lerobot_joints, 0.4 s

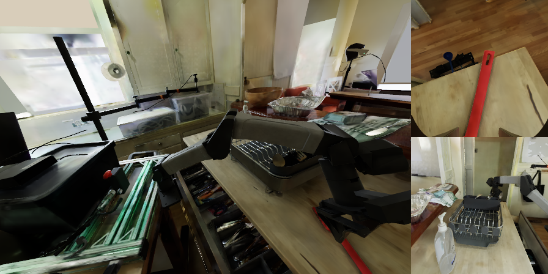R joints -45 151 142 -59 31 62, 367 -442 58, -13 -58 -80, -93 35 -10, 56. Camera 3 -467 452, 37 82 -43, 89 -45 -11
{"j1.pos": -45.0, "j2.pos": 151.3, "j3.pos": 141.9, "j4.pos": -59.0, "j5.pos": 30.5, "j6.pos": 61.5, "grip.pos": 75}

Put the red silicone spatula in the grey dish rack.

{"j1.pos": -44.6, "j2.pos": 156.6, "j3.pos": 145.1, "j4.pos": -56.3, "j5.pos": 31.4, "j6.pos": 58.8, "grip.pos": 75}
